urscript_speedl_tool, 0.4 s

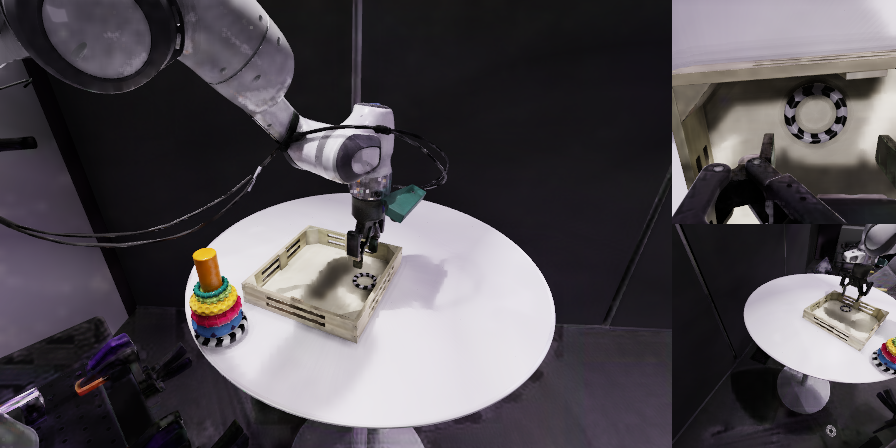R 67 455 660, -1 100 -1, -52 -1 -85, 76. Camera 528, 0 48 88, 100 1 0

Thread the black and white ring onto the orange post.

speedl(in_tool([0.000, 0.001, -0.001, 0.00, 0.00, 0.00]), a=5)
rq_move(35)
